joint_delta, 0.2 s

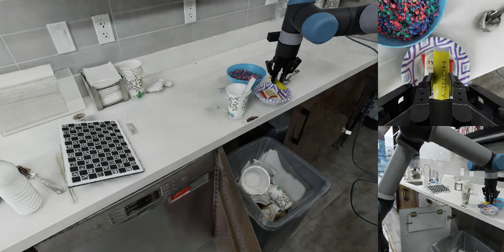R joints -206 -63 84 -116 -90 -4, 672 -182 94, 9 -4 -100, -38 -92 0, 25. Camera 179 514 524, 67 -38 -64, -52 -85 -5

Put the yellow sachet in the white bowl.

R500518529454500500499
